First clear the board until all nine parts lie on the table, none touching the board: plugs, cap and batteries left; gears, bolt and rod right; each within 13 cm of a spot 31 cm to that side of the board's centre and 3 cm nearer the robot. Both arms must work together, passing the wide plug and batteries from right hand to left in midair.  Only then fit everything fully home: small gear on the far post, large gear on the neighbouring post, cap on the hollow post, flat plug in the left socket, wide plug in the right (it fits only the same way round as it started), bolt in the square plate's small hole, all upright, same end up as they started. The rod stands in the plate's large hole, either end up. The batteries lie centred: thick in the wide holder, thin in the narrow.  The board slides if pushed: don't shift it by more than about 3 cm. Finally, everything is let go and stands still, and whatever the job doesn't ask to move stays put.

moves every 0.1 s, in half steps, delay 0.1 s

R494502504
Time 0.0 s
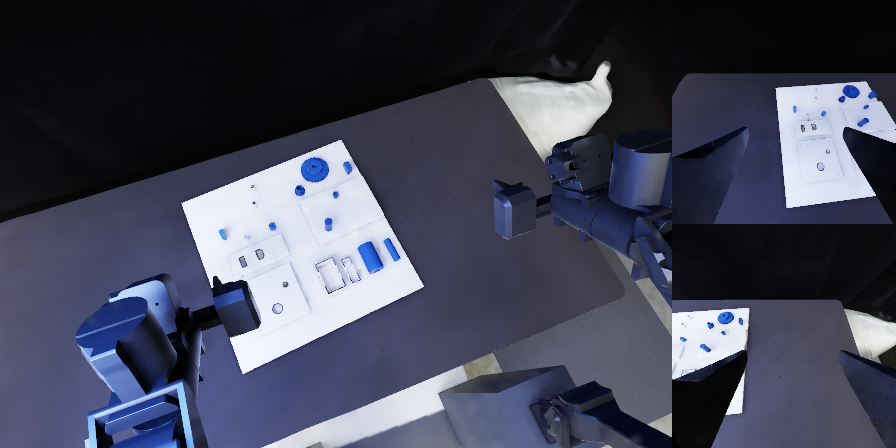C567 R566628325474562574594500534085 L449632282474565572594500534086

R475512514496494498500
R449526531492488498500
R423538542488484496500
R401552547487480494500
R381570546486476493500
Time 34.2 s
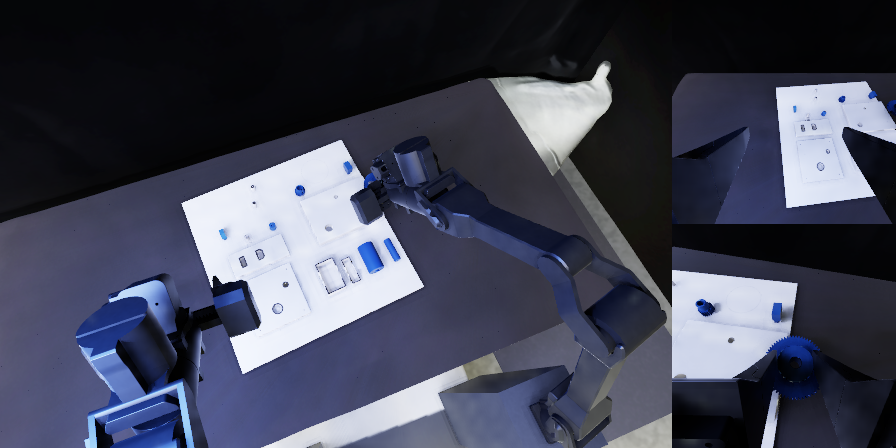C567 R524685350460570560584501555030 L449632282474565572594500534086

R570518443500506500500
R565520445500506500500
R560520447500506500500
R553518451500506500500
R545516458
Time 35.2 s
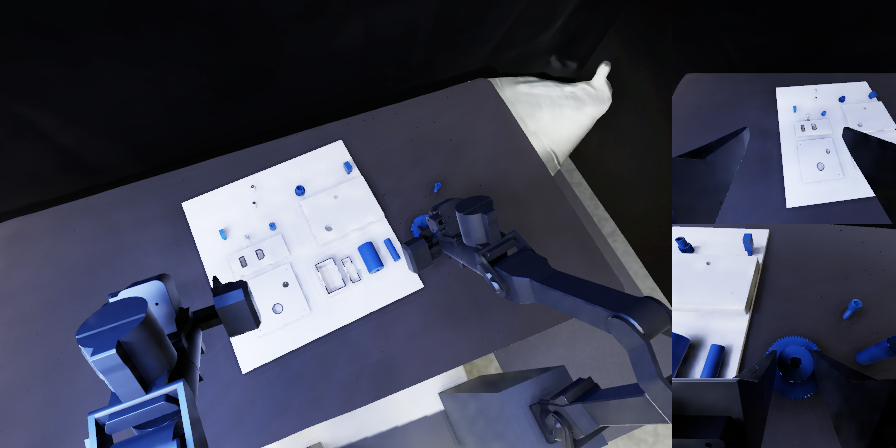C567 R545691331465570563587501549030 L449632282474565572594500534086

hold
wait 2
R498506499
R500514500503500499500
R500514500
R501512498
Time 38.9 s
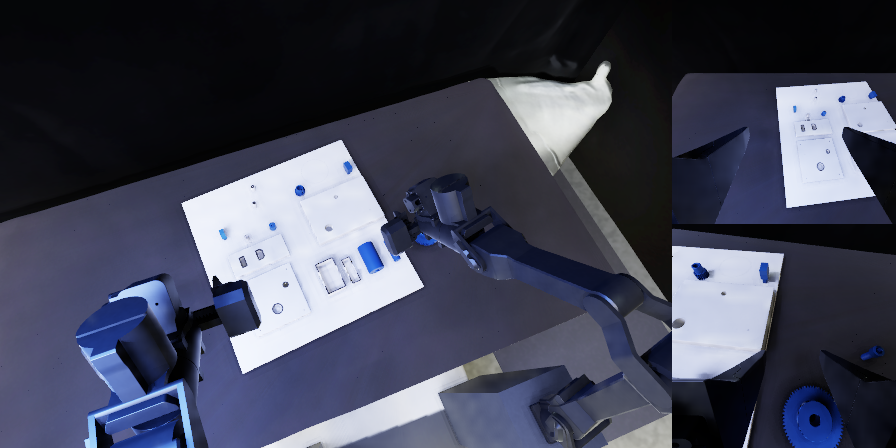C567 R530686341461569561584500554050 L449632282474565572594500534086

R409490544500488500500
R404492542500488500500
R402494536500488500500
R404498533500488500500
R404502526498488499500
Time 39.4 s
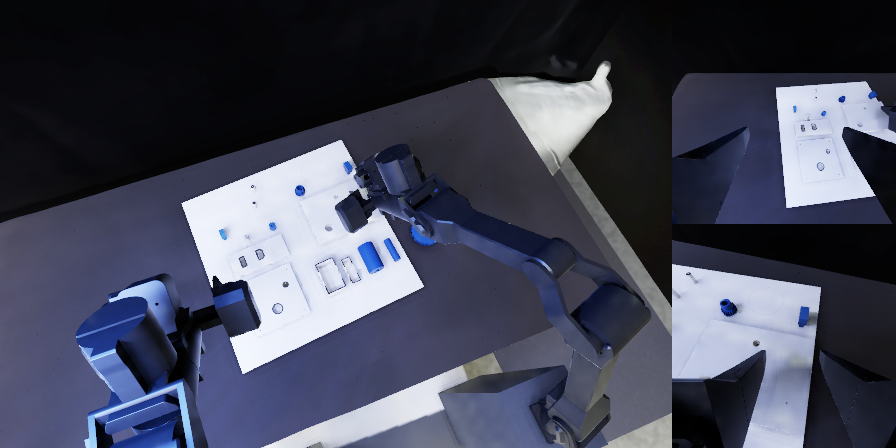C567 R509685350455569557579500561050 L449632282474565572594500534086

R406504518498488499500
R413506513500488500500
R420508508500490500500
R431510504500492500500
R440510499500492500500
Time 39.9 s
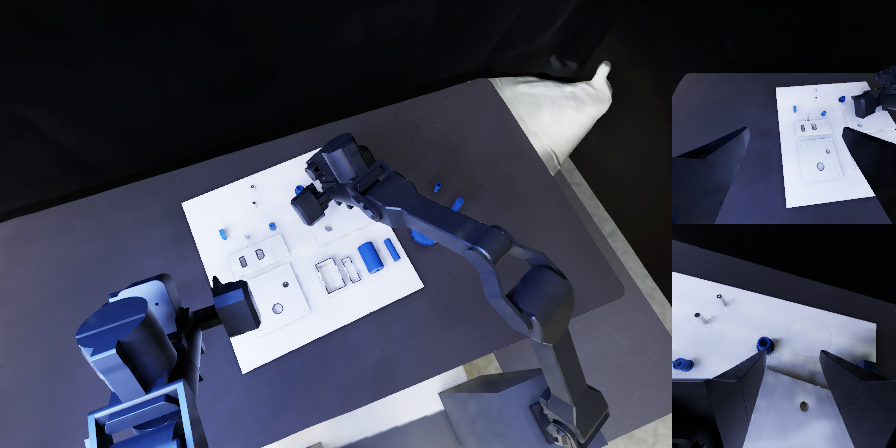C567 R485687354450570551572500570050 L449632282474565572594500534086

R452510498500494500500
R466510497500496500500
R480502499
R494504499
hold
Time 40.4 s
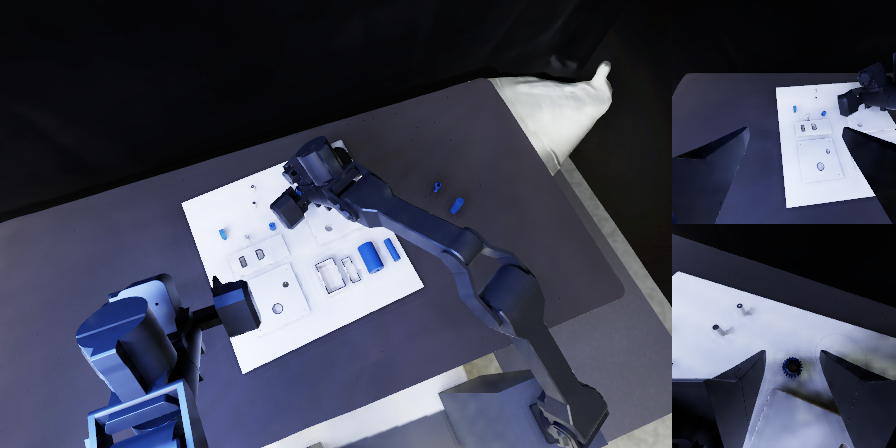C567 R478689353448570550569500572050 L449632282474565572594500534086

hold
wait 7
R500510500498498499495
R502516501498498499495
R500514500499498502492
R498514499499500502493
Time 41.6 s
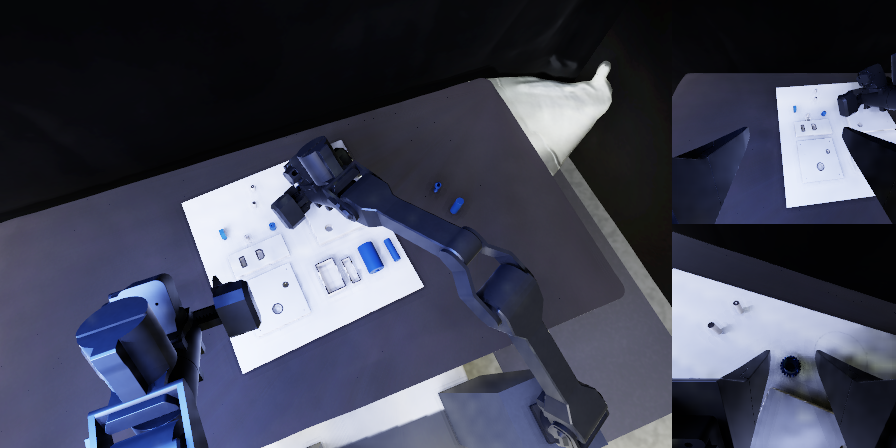C567 R478691354448570549569501572042 L449632282474565572594500534086

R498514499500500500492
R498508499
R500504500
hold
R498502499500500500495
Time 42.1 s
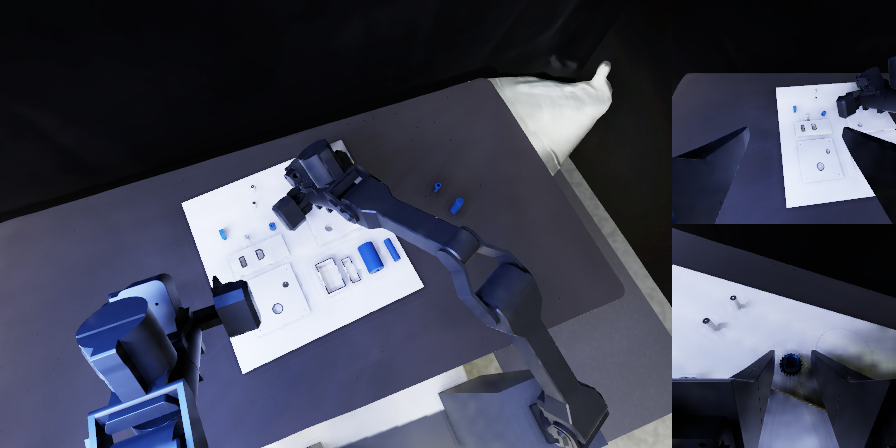C567 R478693354448570549569501572033 L449632282474565572594500534086

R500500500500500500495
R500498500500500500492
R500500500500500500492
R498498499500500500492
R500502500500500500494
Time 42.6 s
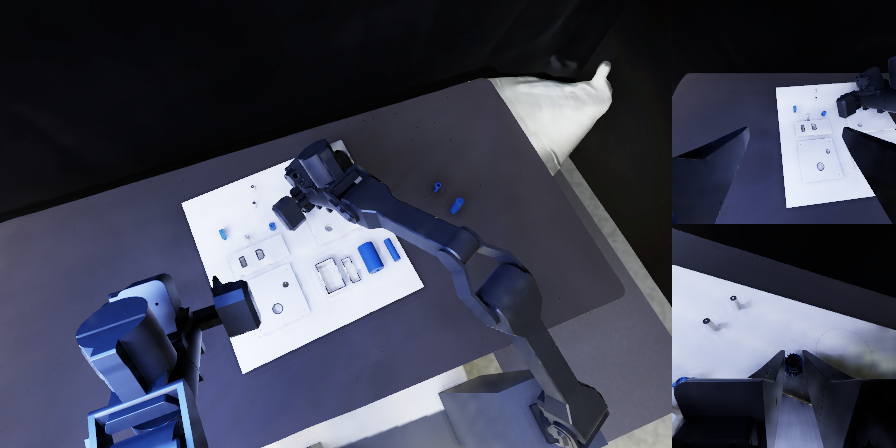C567 R478693354448570549569501572015 L449632282474565572594500534086

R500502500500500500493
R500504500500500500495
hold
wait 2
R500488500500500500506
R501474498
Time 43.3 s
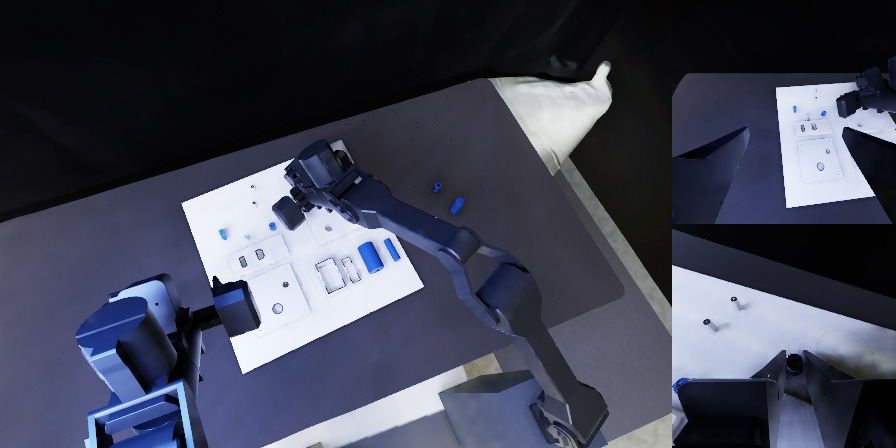C567 R478692354448570549569501572012 L449632282474565572594500534086

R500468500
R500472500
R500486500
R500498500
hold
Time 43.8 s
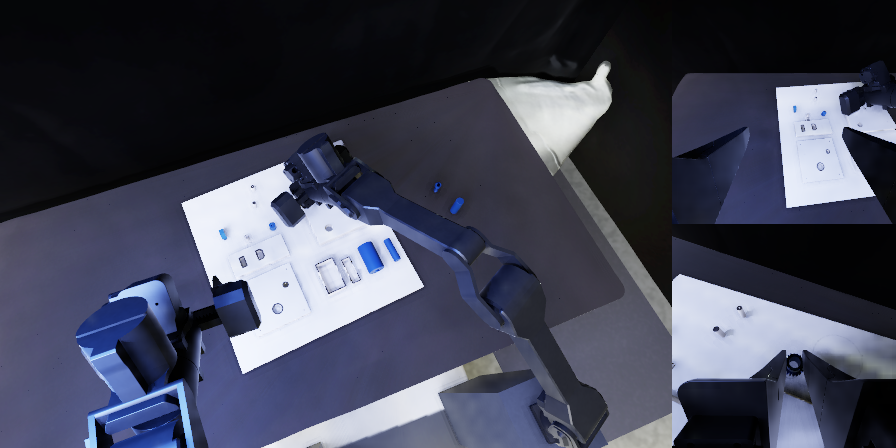C567 R478688354448570549569501572012 L449632282474565572594500534086

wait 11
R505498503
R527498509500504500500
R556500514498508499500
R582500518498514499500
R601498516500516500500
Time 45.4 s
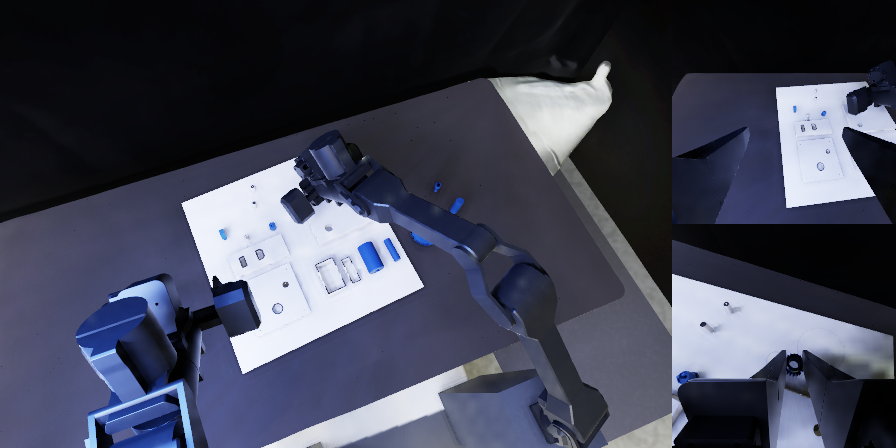C567 R485687355450570551572501569012 L449632282474565572594500534086

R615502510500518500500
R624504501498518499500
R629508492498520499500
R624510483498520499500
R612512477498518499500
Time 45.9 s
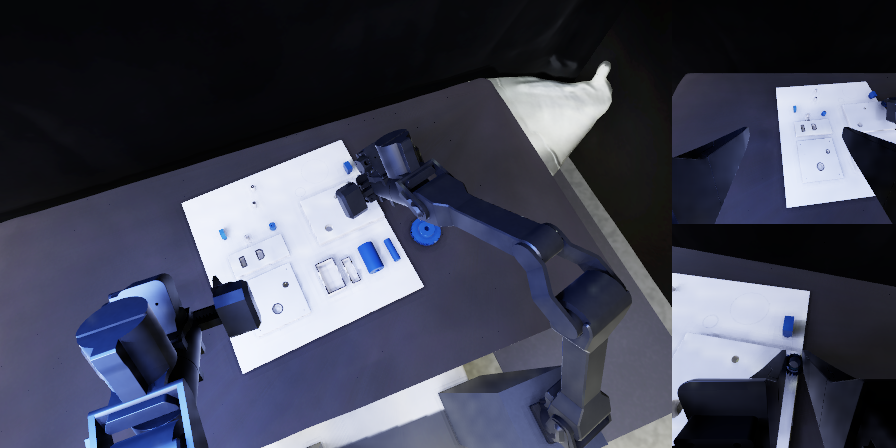C567 R515687357459570558582501557012 L449632282474565572594500534086

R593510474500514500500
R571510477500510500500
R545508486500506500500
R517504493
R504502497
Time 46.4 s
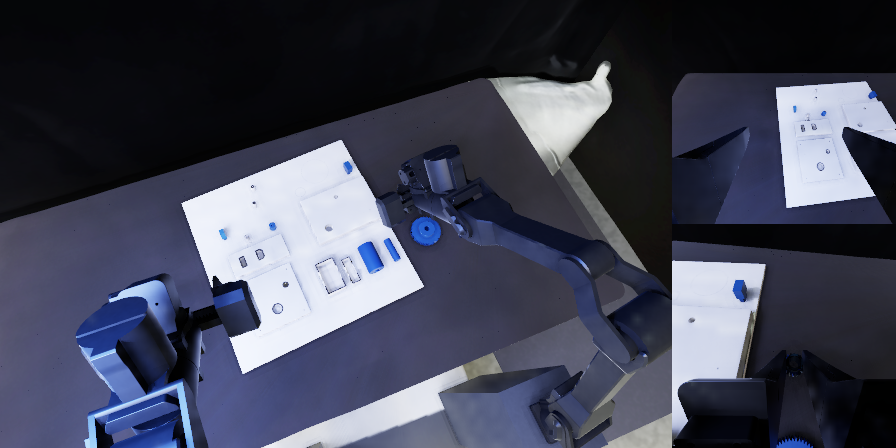C567 R533688352465570562588501548012 L449632282474565572594500534086

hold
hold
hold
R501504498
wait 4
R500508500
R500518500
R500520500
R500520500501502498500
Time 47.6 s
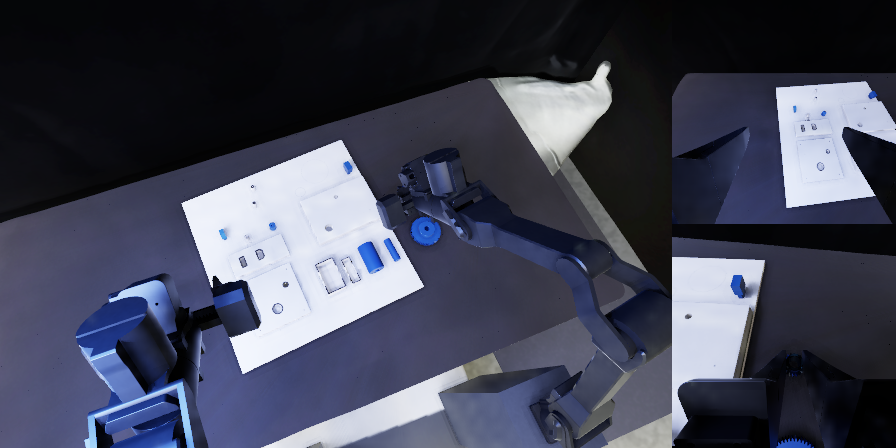C567 R533690352465570562588501548012 L449632282474565572594500534086

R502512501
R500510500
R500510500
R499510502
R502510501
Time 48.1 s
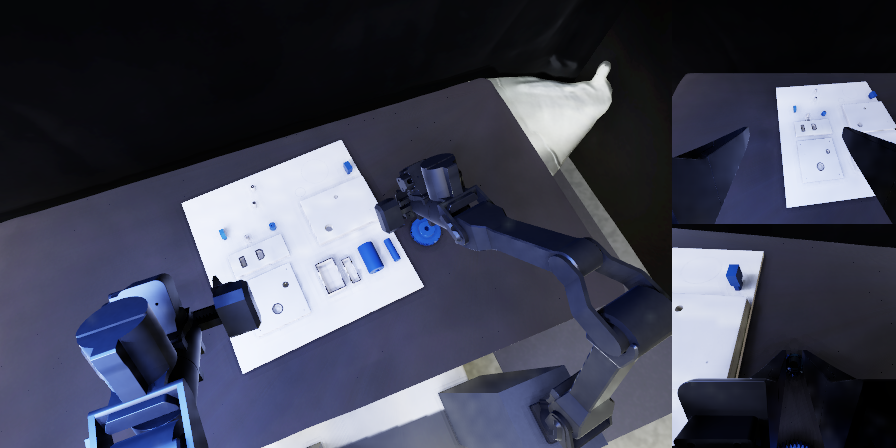C567 R533694352465570562588500548012 L449632282474565572594500534086

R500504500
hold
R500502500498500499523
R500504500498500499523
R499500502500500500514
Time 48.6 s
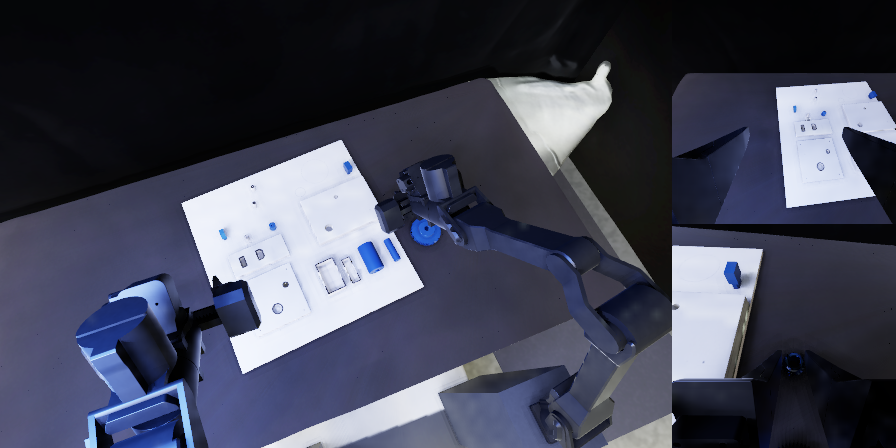C567 R534695352466571562588500548037 L449632282474565572594500534086

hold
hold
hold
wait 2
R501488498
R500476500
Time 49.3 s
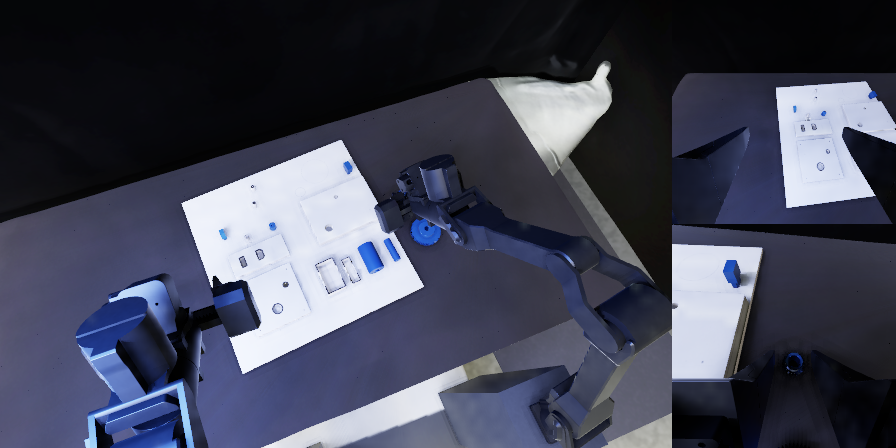C567 R534694352466571562588500548034 L449632282474565572594500534086

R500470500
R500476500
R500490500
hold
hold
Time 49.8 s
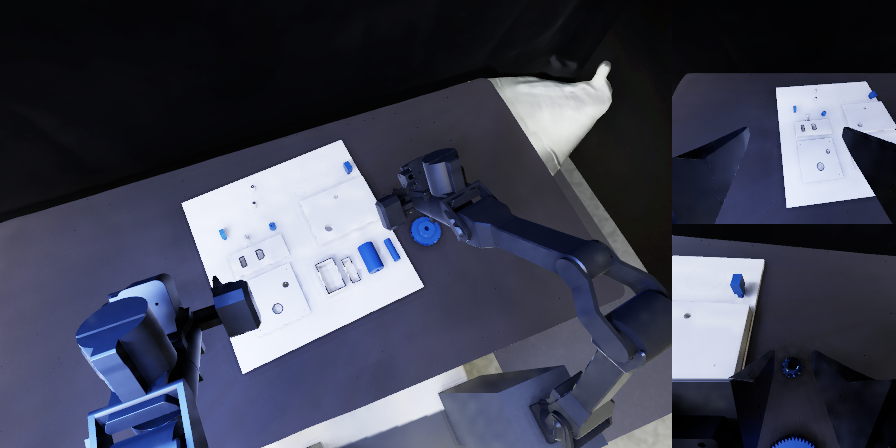C567 R533690352466570562588500548034 L449632282474565572594500534086

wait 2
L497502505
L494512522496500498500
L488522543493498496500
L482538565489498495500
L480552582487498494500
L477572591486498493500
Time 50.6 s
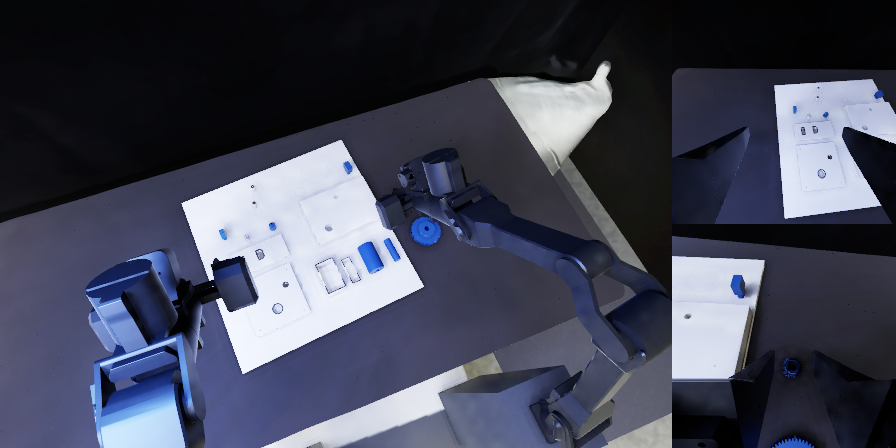C567 R533690352466570562588500548034 L446639294476571567594499535086

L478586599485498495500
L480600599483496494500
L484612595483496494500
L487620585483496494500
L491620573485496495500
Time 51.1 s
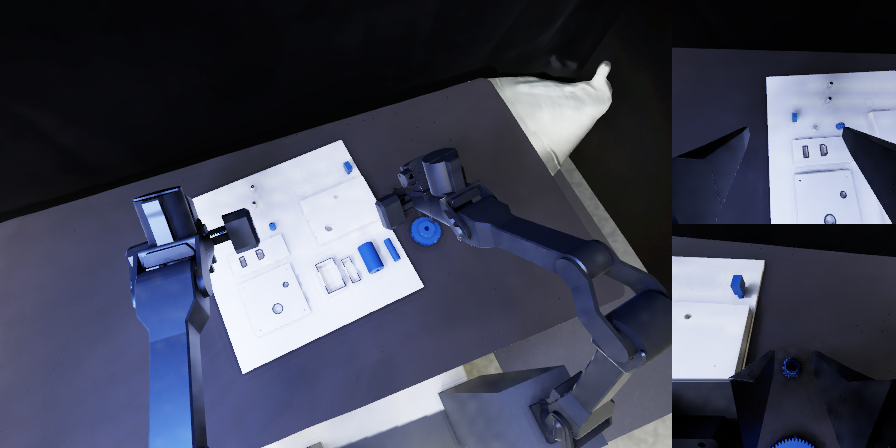C567 R533690352466570562588500548034 L442663315479580556593499537086

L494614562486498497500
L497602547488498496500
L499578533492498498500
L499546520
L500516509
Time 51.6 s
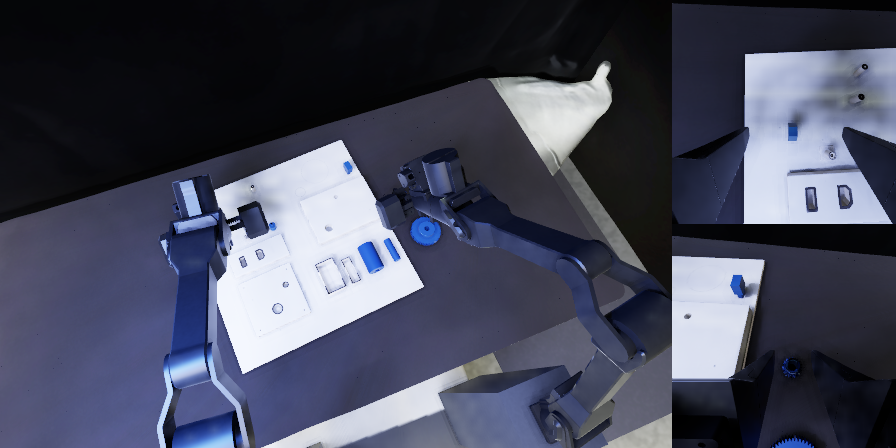C567 R533690352466570562588500548034 L442688327480586546592501539086

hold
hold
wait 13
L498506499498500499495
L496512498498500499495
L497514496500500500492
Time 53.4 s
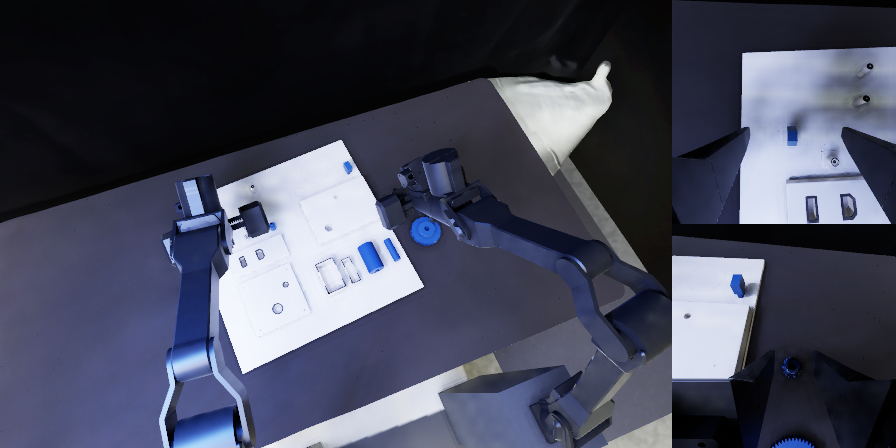C567 R533690352466570562588500548034 L442689327479586546592501539081

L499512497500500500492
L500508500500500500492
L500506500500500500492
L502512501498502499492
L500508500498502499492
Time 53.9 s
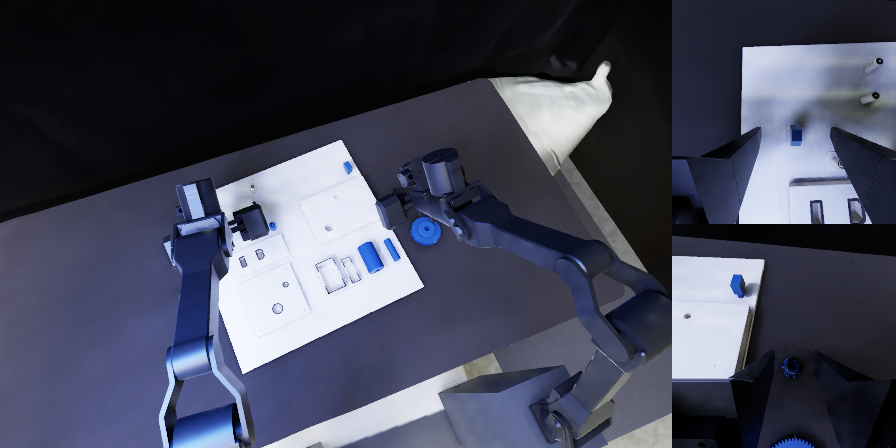C567 R533690352466570562588500548034 L441692327479586546592501539056

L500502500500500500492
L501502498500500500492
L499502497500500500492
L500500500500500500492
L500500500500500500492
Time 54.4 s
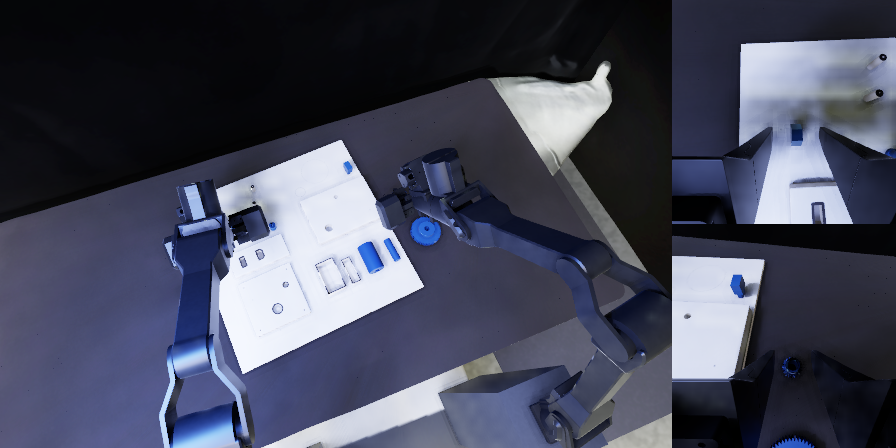C567 R533690352466570562588500548034 L441693327479587546592502539038

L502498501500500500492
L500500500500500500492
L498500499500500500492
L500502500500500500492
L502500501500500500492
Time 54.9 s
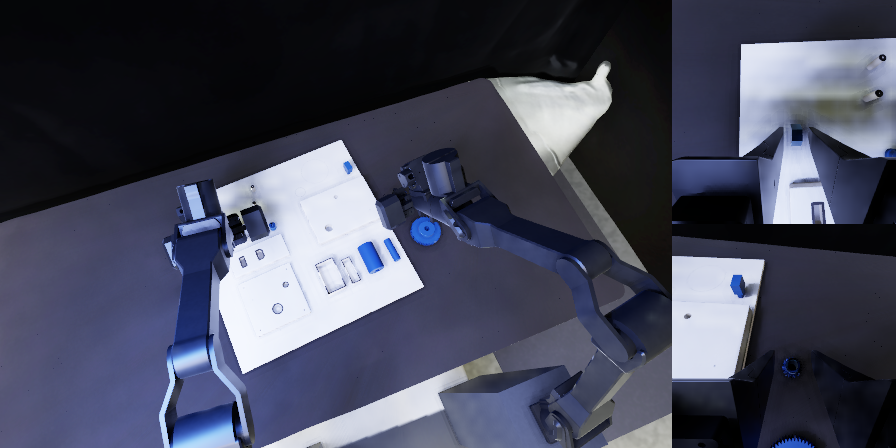C567 R533690352466570562588500548034 L441693327479587546592502539012

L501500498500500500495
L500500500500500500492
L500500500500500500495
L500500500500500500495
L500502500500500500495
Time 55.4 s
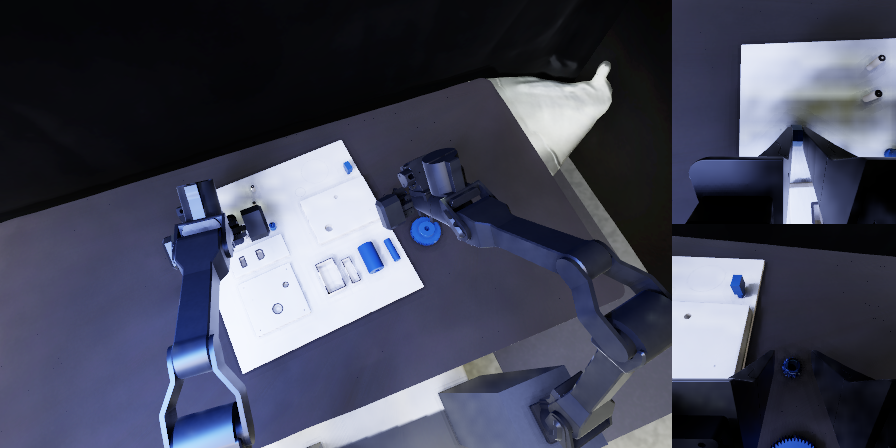C567 R533690352466570562588500548034 L441692327479587546592502539007

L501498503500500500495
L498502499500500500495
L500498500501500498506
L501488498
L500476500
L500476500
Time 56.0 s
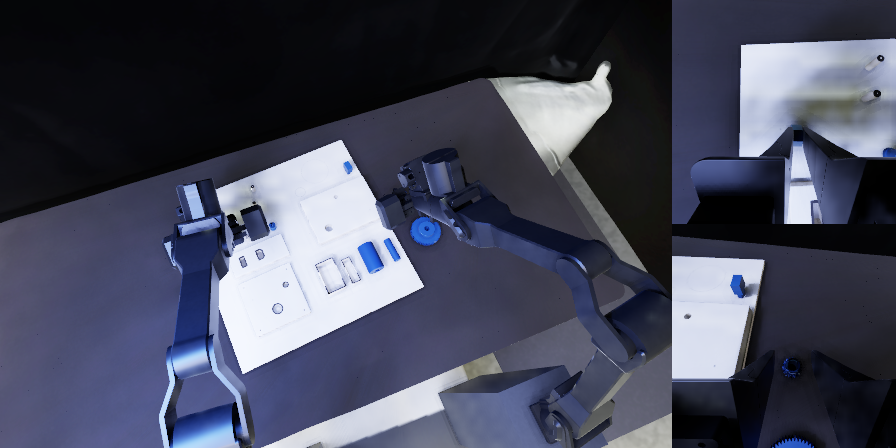C567 R533690352466570562588500548034 L441691327480587545592501539006

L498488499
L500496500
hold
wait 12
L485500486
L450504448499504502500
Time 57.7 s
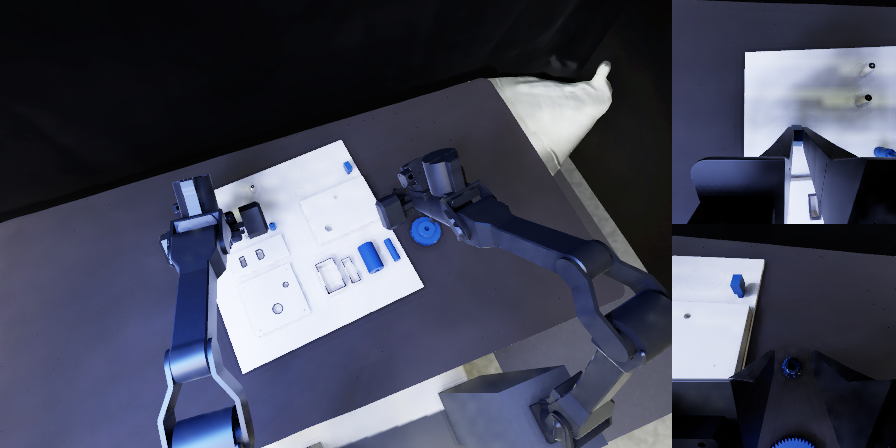C567 R533690352466570562588500548034 L441689326480587546592501539006

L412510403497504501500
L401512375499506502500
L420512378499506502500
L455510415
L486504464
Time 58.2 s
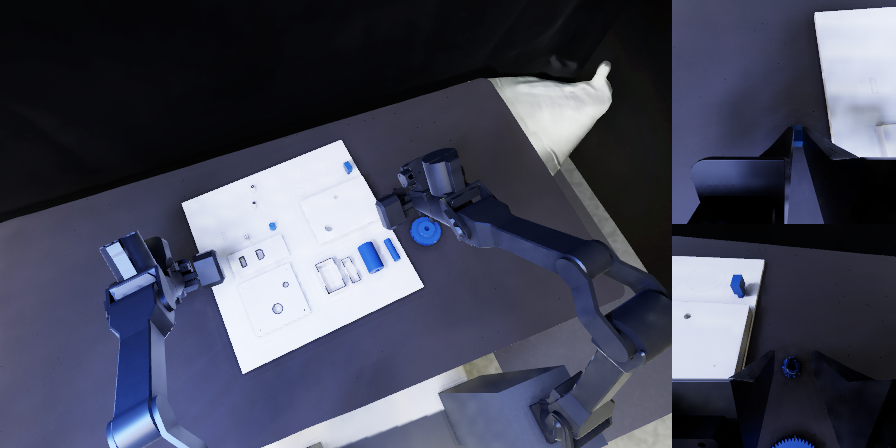C567 R533690352466570562588500548034 L422690303481587546594502535006

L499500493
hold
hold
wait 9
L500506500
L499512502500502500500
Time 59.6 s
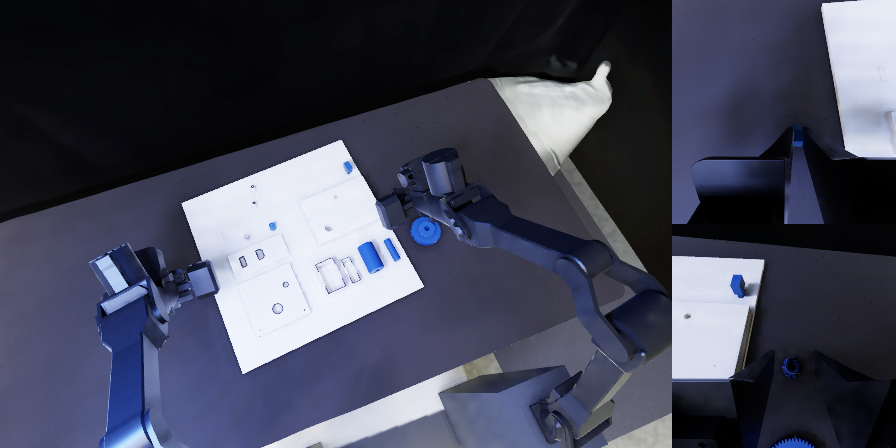C567 R533690352466570562588500548034 L421690300481587546594502535006

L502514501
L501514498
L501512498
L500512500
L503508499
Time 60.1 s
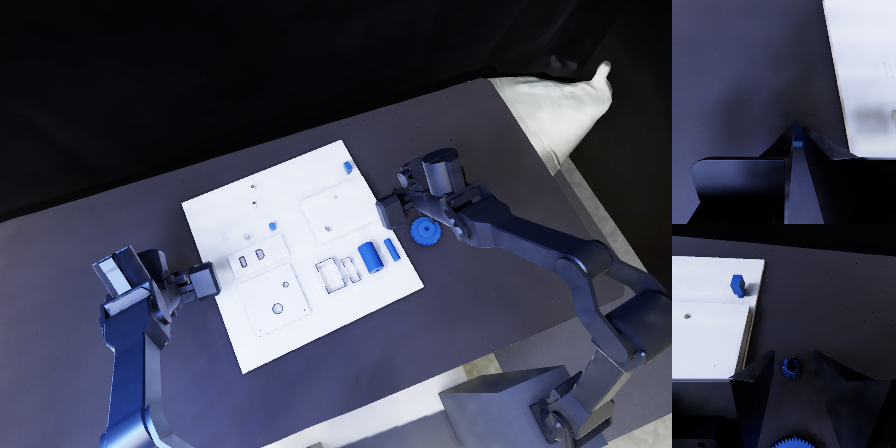C567 R533690352466570562588500548034 L421693300482587546594501534006

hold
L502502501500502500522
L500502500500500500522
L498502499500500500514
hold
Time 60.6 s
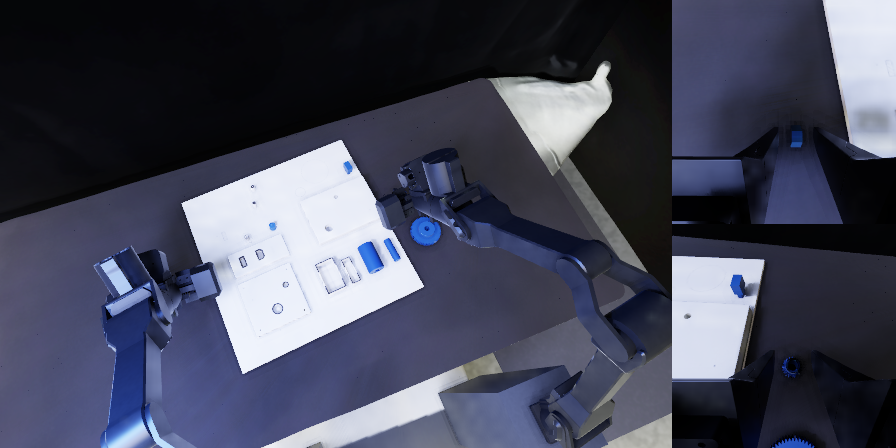C567 R533690352466570562588500548034 L421694300482587547594501534029

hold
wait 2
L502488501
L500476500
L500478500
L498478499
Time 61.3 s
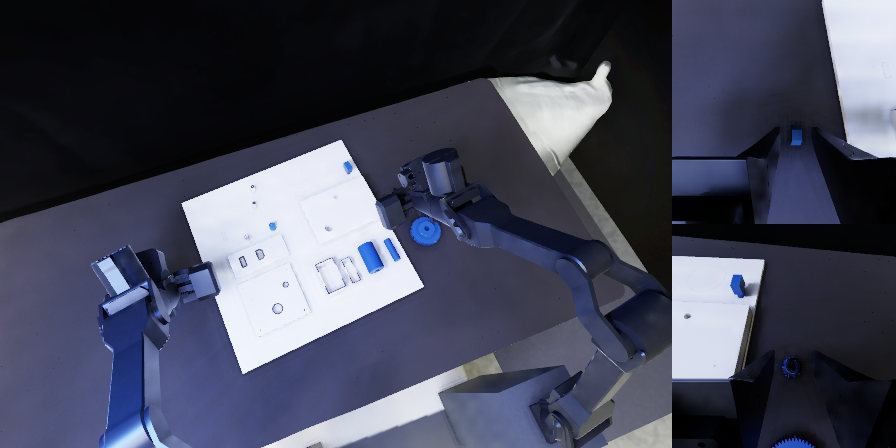C567 R533690352466570562588500548034 L421691300482587546594501534029

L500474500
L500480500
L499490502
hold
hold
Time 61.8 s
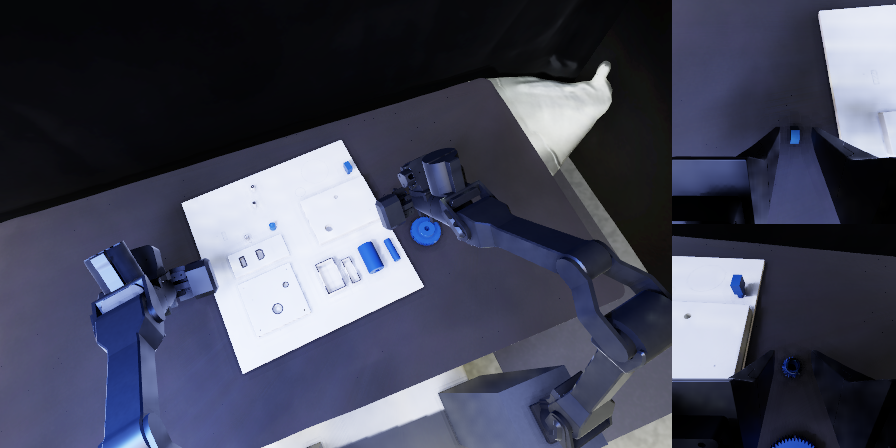C567 R533690352466570562588500548034 L421688300482587547594501534029

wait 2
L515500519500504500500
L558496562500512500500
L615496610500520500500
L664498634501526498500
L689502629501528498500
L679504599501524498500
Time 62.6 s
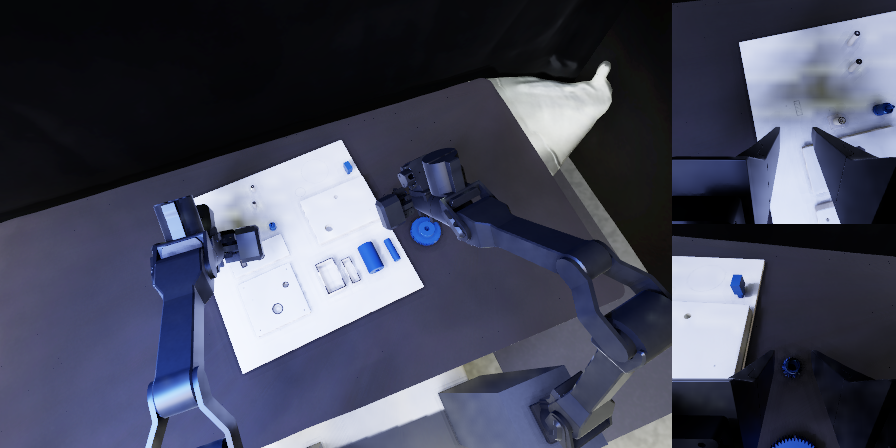C567 R533690352466570562588500548034 L446688322490587549598501519029

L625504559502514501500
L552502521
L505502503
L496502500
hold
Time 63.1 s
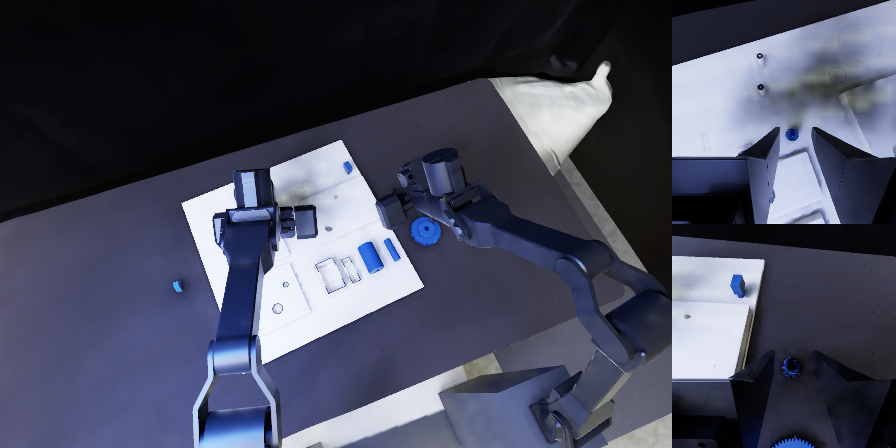C567 R533690352466570562588500548034 L467688332494586550599501511029

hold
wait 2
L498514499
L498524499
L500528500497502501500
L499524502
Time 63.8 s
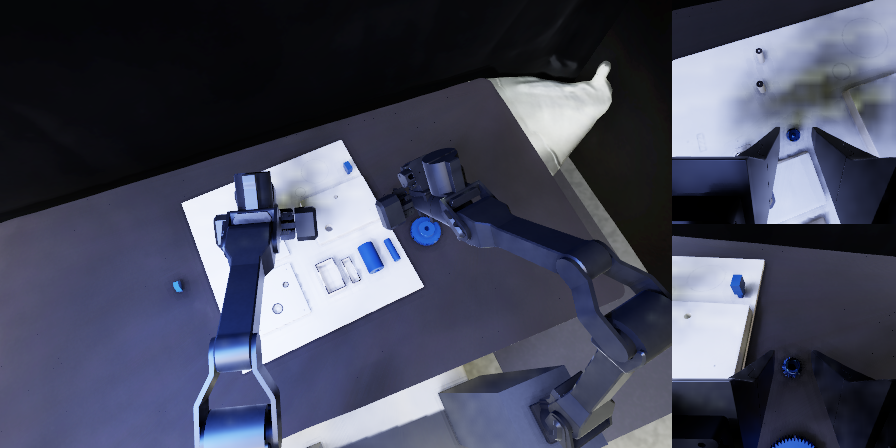C567 R533690352466570562588500548034 L467692332494587550599501510029

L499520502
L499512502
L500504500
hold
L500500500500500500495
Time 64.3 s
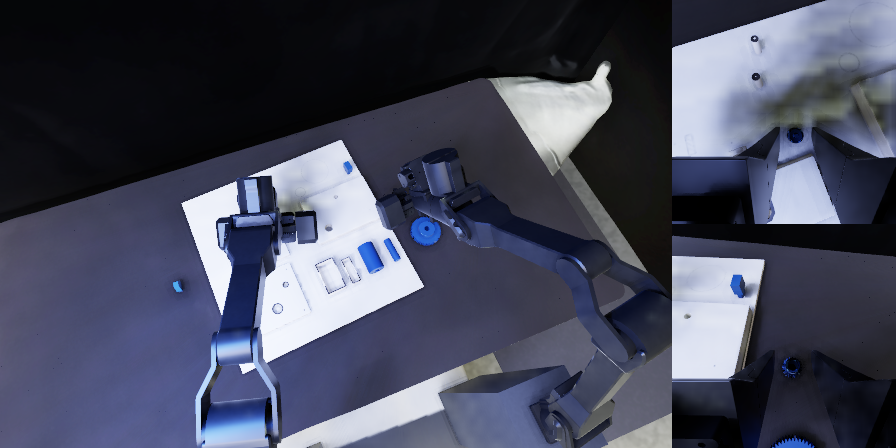C567 R533690352466570562588500548034 L466695332494587549600501510029

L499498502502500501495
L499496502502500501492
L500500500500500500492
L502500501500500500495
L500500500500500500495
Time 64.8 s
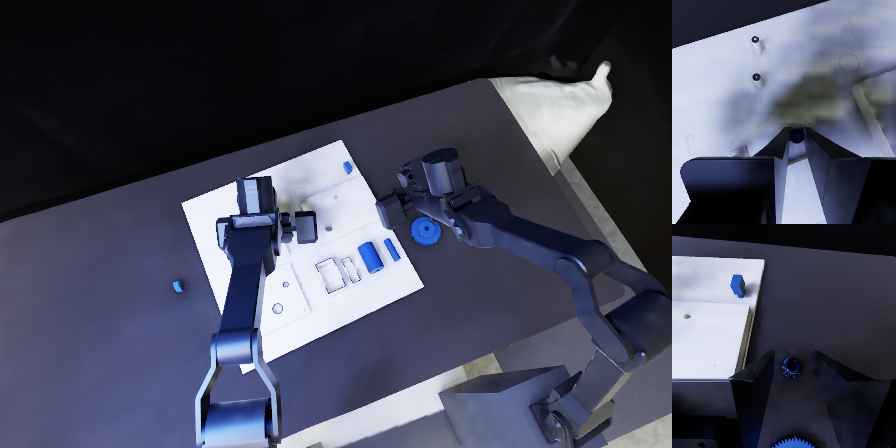C567 R533690352466570562588500548034 L466695332494587550600502510013

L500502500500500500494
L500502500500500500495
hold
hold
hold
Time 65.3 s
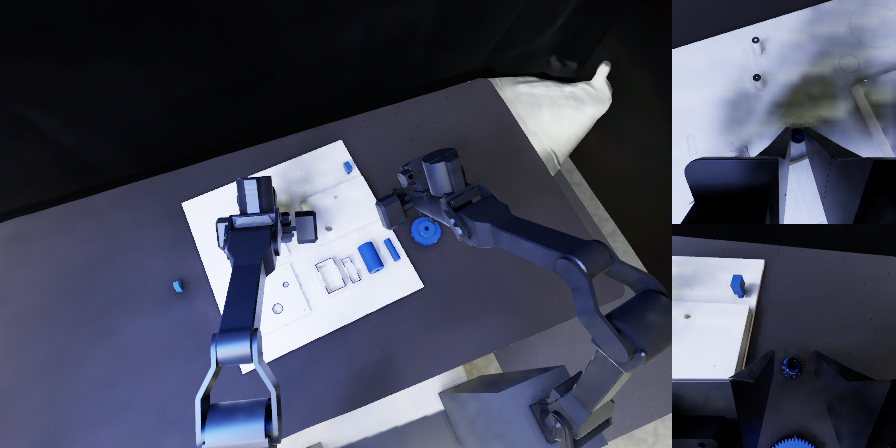C567 R533690352466570562588500548034 L466695332494587550600502510010

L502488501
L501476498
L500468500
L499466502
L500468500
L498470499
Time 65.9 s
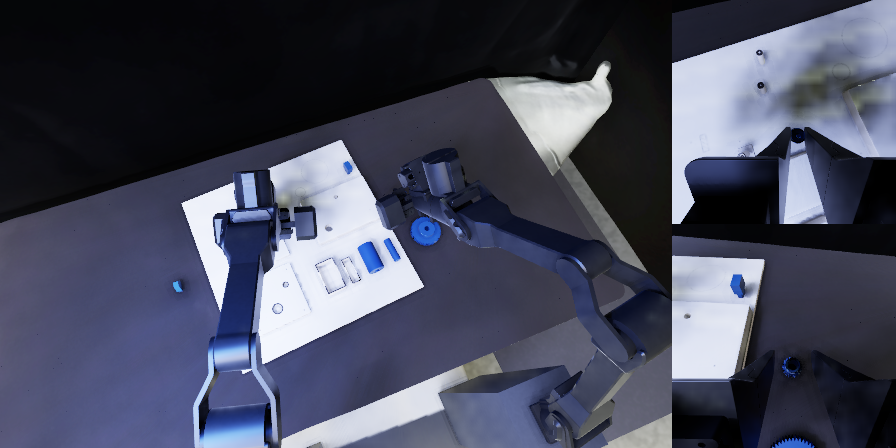C567 R533690352466570562588500548034 L466689332494587549600502510010

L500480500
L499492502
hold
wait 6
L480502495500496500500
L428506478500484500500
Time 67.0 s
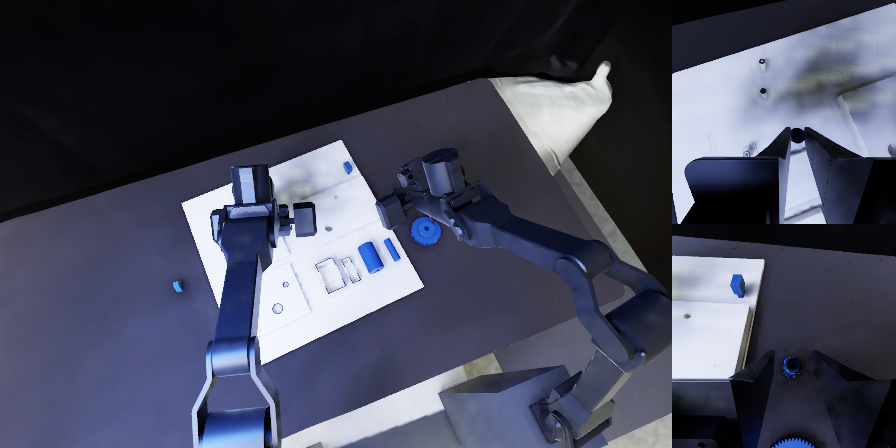C567 R533690352466570562588500548034 L466686332493587550599502510010

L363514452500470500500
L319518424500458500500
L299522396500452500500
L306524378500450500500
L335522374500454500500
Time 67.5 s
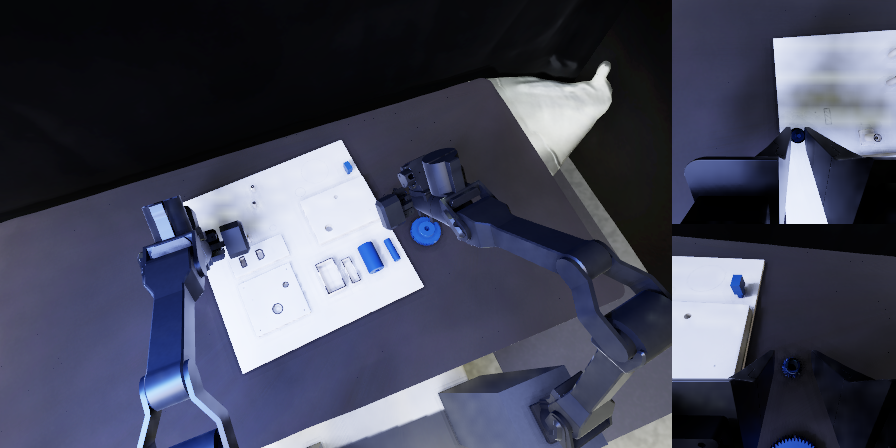C567 R533690352466570562588500548034 L423691312477587544590502544010

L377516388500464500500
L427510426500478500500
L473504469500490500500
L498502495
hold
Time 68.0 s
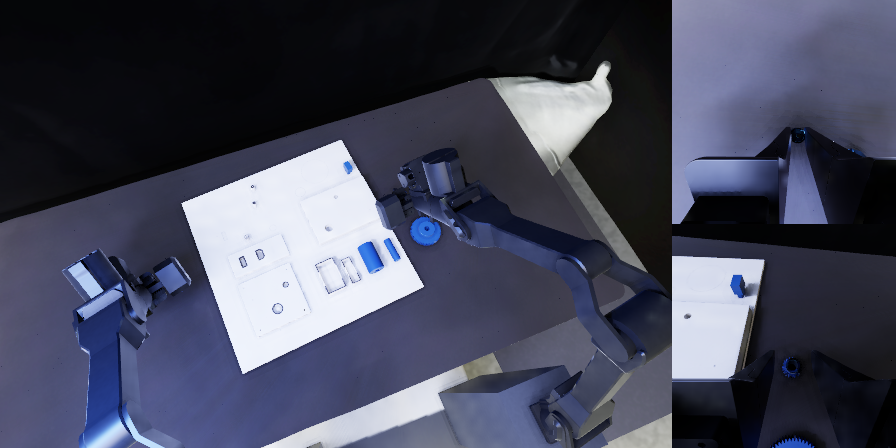C567 R533690352466570562588500548034 L407693296469587539580502560010

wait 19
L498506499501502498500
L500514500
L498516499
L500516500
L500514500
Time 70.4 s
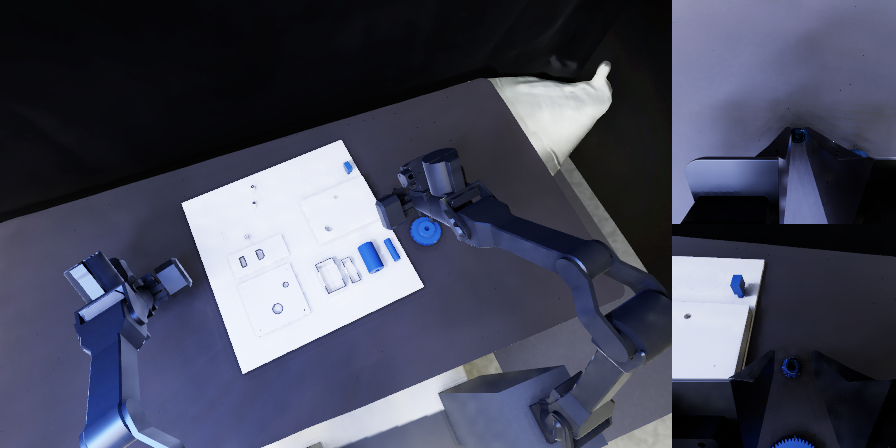C567 R533690352466570562588500548034 L406695296470587540581501559010

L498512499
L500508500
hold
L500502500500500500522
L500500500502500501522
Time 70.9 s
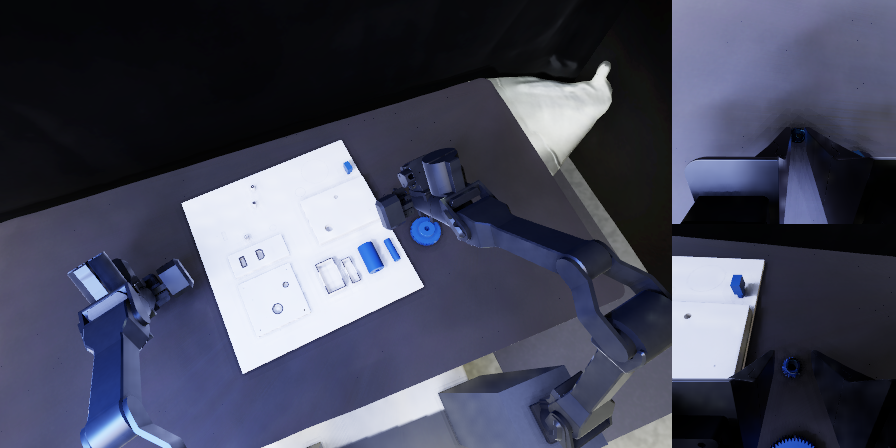C567 R533690352466570562588500548034 L407696297470586540581501559014

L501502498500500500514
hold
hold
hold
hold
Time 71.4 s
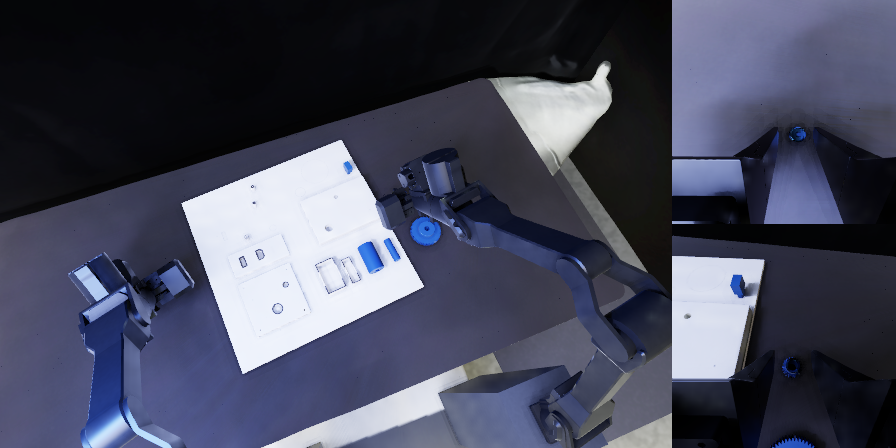C567 R533690352466570562588500548034 L407696296470586540581501559032

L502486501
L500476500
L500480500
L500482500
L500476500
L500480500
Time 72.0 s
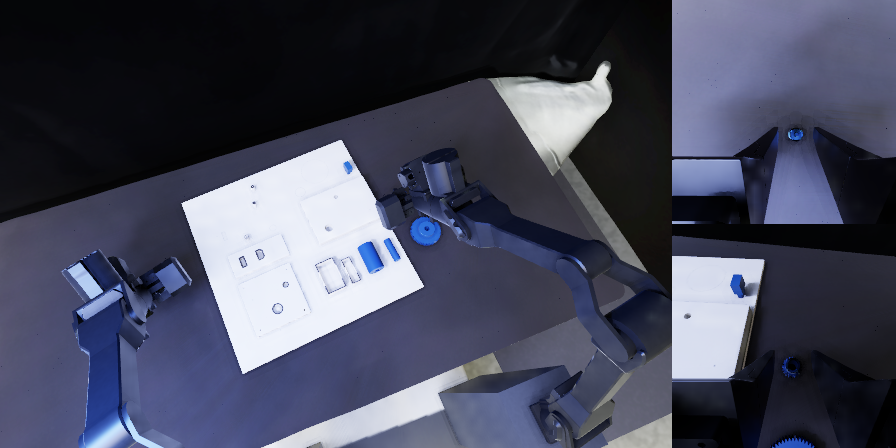C567 R533690352466570562588500548034 L407692296470586540581501559032

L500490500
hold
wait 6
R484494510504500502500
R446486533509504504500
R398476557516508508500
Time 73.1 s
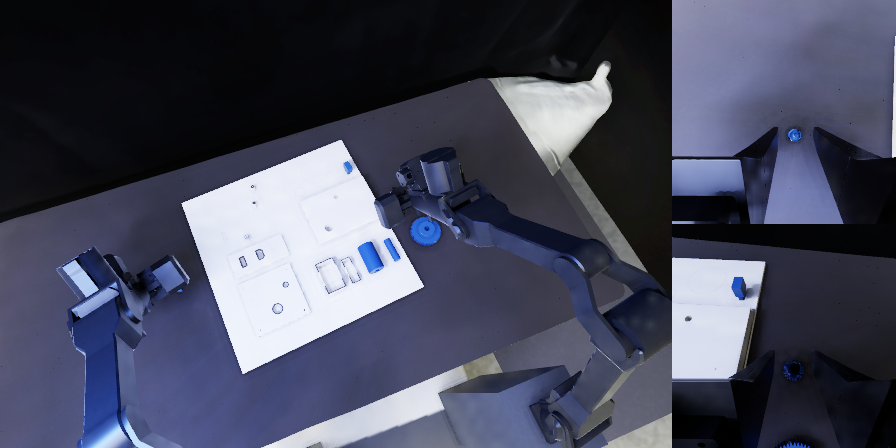C567 R529689355465569564588500548034 L406690296470586540581501559032

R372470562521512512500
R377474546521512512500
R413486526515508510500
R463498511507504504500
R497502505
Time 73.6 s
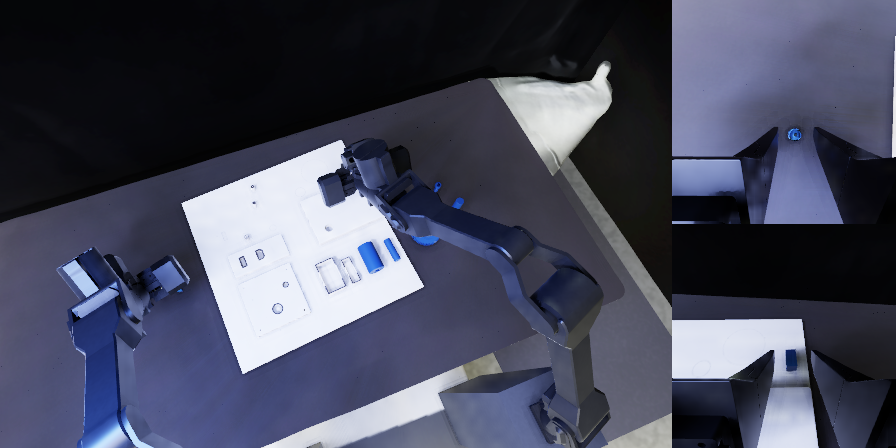C567 R505685364466556575591501541034 L406690296470586540581501559032

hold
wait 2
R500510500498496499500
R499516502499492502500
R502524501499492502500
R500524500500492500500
